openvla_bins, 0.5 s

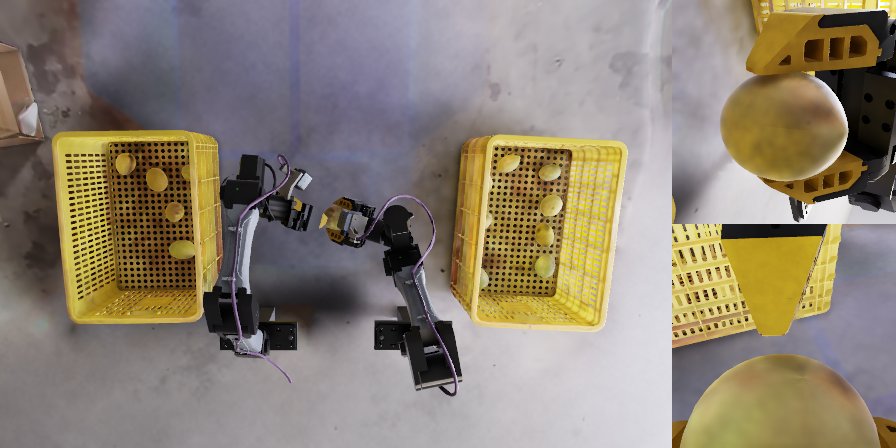R -4 -17 1221, -90 -29 32, 27 -96 -12, 58. L -53 -23 1184, 84 15 53, 48 25 -84, 83. Camera 1500, 0 14 -99

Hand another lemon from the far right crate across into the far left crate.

128 128 129 127 128 128 142 150 132 141 127 131 129 231
